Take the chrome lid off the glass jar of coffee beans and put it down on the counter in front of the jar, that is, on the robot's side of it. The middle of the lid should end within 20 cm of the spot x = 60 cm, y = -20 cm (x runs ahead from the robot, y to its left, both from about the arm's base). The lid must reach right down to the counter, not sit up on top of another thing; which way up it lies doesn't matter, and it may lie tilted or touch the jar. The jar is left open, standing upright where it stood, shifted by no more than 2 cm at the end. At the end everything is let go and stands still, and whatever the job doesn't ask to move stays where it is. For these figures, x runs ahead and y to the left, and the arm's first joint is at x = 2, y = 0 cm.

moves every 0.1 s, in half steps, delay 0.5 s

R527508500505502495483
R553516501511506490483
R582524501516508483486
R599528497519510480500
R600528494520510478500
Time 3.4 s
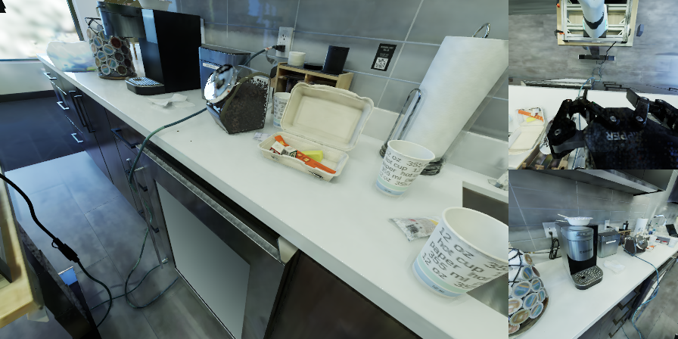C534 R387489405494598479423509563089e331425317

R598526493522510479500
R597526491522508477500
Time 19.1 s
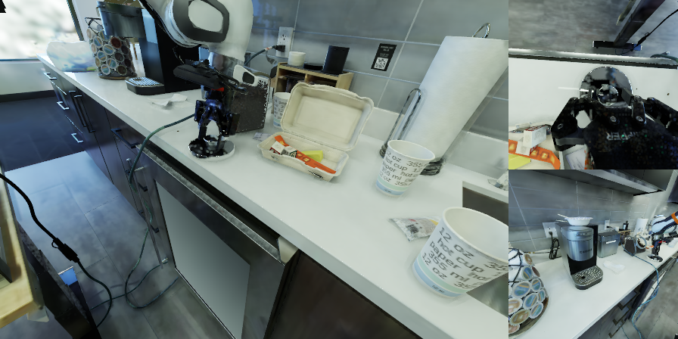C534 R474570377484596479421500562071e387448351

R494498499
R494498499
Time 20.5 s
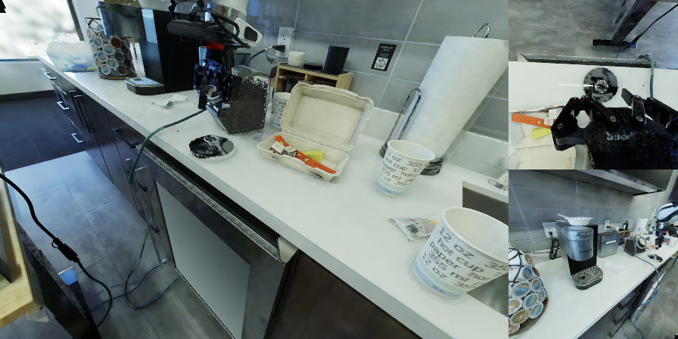C534 R474548379485598484422499563071e380441346

R507498498
R508496500
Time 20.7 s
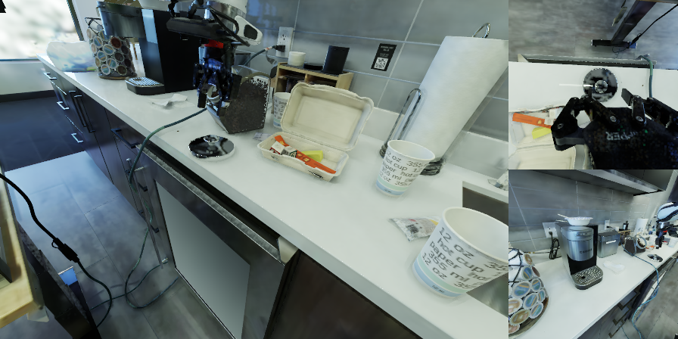C534 R474547379485597483422499563071e380441346

R506496499
R504498499
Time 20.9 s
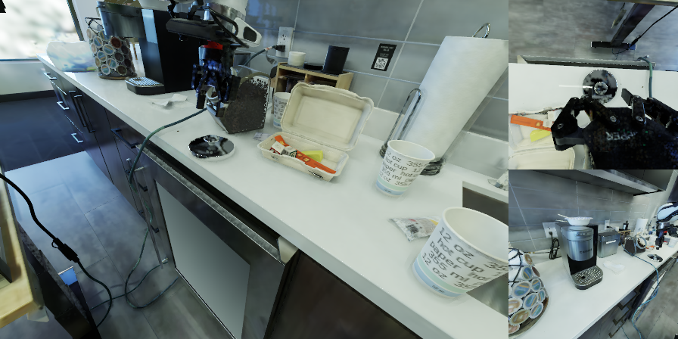C534 R473549378484597482422499563071e380441347

hold
hold
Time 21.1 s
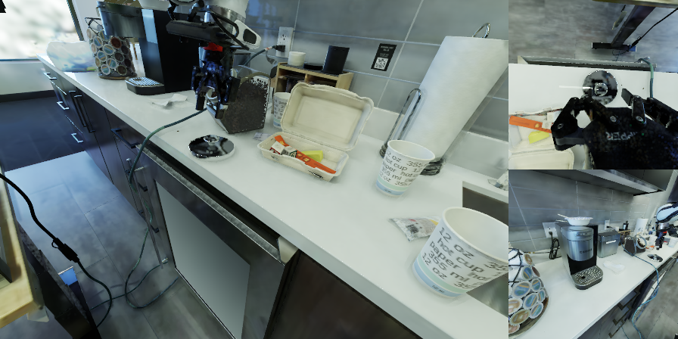C534 R473549378484597481422499562071e381441347

hold
hold
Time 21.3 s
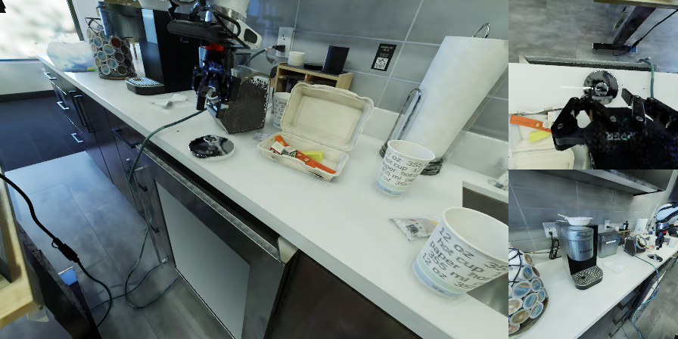C534 R474548378484597480421500562071e381442347

hold
hold
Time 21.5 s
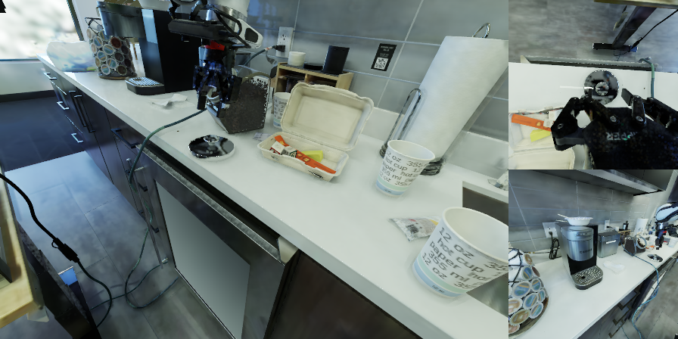C534 R474548378484597480422500562071e381442347

hold
hold
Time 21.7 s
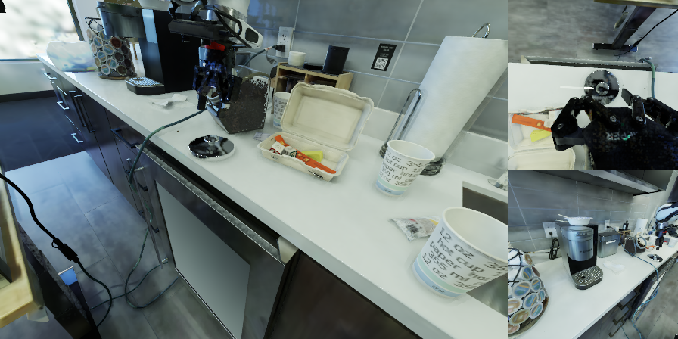C534 R474548378484597480422500562071e381442347

hold
hold
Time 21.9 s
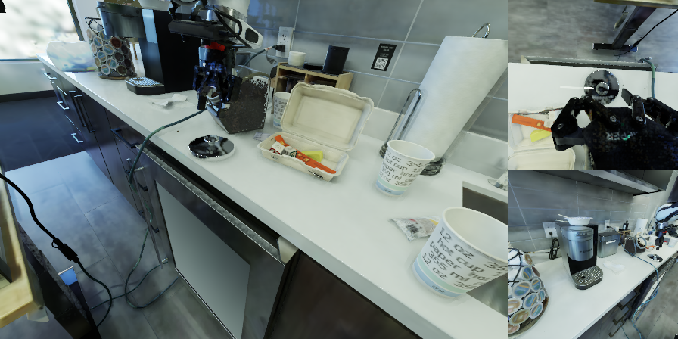C534 R474548378484597480422500562071e381442347

hold
hold
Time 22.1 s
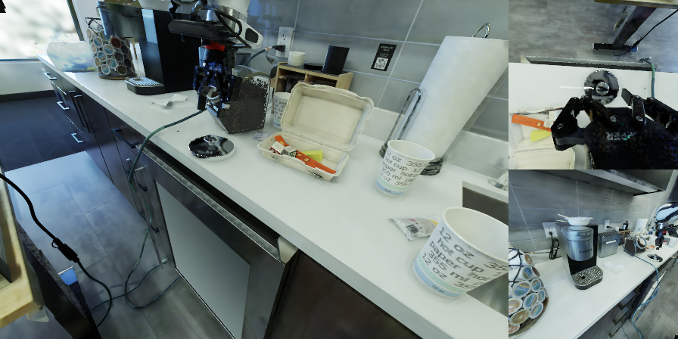C534 R474548378484597480422500562071e381442347

hold
hold
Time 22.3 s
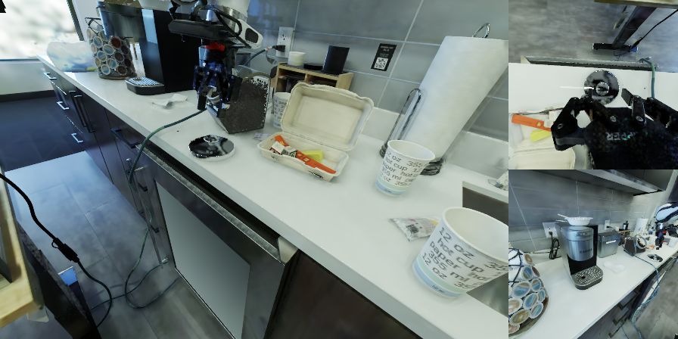C534 R474548378484597480422500562071e381442347

hold
hold
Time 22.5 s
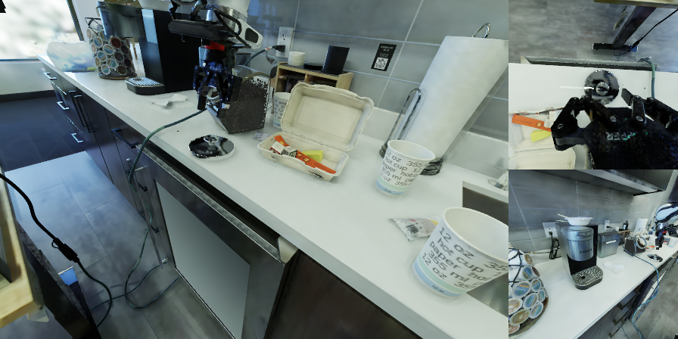C534 R474548378484597480422500562071e381442347

done
